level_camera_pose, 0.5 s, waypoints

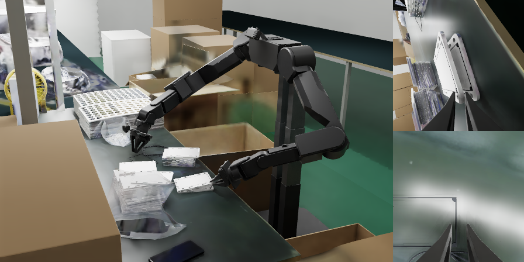R -283 807 1952, -32 90 -29, -66 0 75, 19. L 67 804 1617, -77 53 34, 49 85 -20, 12. Camera 836, 0 34 94, 100 0 0
R429702738468590471434500575019 L517701654423553534549585480012

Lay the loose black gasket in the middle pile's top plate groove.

R430705737468590471433500575020 L517702652424556533551583478014
